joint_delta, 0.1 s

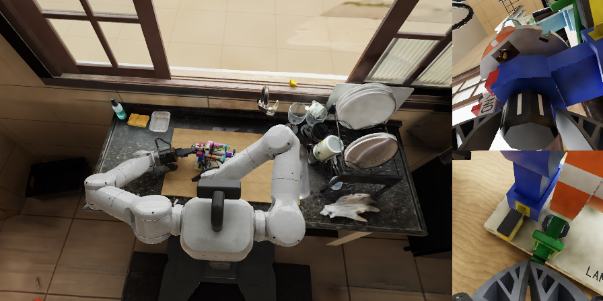R joints 10 -85 -32 -122 143 -21 -67, 305 88 50, 54 22 -81, 37 -93 0, 0. L joints 41 -28 3 -75 67 -17 74, 398 152 113, 24 -96 16, 43 -5 -90, 56. Camera -178 -25 1209, 47 2 -88, 6 -100 1

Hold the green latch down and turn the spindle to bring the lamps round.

L496510501485486470482501
